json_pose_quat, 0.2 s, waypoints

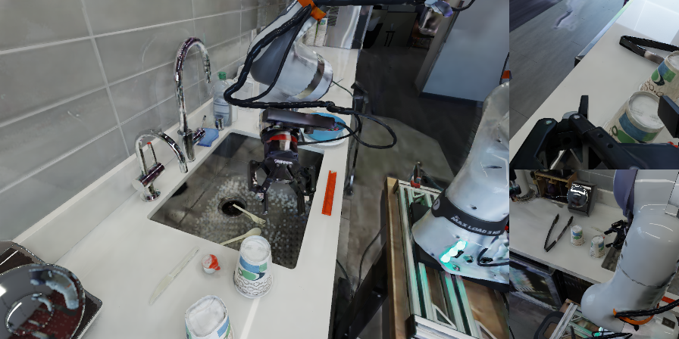R 375 219 341, -37 78 -50, 85 50 15, 71. Camera 321 553 692, 27 -75 -61, -92 -38 6
{"arm": {"position": [0.375, 0.219, 0.341], "rotation": [0.396, -0.400, -0.770, -0.303], "gripper": 0.071}}

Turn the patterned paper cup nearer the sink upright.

{"arm": {"position": [0.393, 0.234, 0.328], "rotation": [0.440, -0.437, -0.709, -0.335]}}
